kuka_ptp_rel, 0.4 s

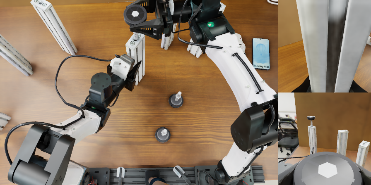R joints 18 109 99 7 -80 -2, 389 50 410, -14 99 0, 99 14 0, 57. L joints -22 90 29 49 13 2, 381 50 177, 80 -57 -19, -58 -81 0, 30. Camera 28 32 911, 31 1 -95, -2 -100 -2

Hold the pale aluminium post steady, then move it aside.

R: PTP_REL {A1 0.01, A2 -0.41, A3 -1.08, A4 2.02, A5 0.33, A6 0.98}
R: GRIP(43.5)
L: GRIP(14.2)
